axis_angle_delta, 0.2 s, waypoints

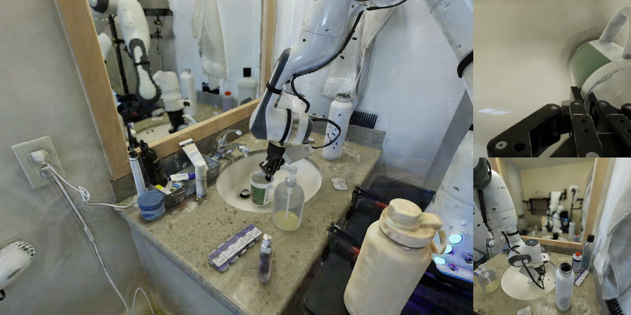R 521 -116 -54, 17 3 -98, 21 98 7, 8. Camera 127 584 497, 54 -68 -50, -79 -62 -1

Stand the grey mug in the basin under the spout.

position: 0.4 -0.2 0.0; rotation: -0.06 -0.74 -0.67 0.4; gripper: 0.0
